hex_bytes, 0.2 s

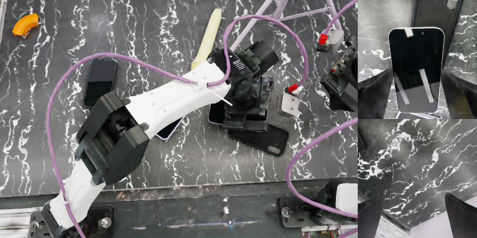R 376 668 294, -27 94 19, 59 0 81, 89. L 154 734 257, 47 88 -12, -22 -1 -97, 72. Camera 798, -1 95 32, 100 1 0

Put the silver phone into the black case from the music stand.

8008008008008008000148B981788279B7EE89DA85
